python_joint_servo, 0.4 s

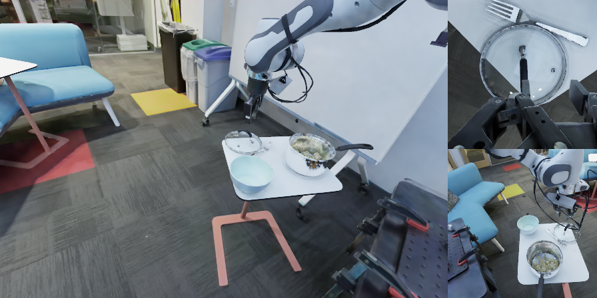R joints -16 57 -2 -76 2 133 -32, 705 -218 147, 0 0 -100, -22 98 0, 44. Camera 304 454 561, 49 -64 -60, -74 -66 10
arm.servo_j([-0.282, 0.997, -0.027, -1.319, 0.026, 2.325, -0.550])
arm.gripper.move(0.044)

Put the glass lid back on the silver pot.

arm.servo_j([-0.311, 1.230, -0.016, -0.988, 0.022, 2.217, -0.601])
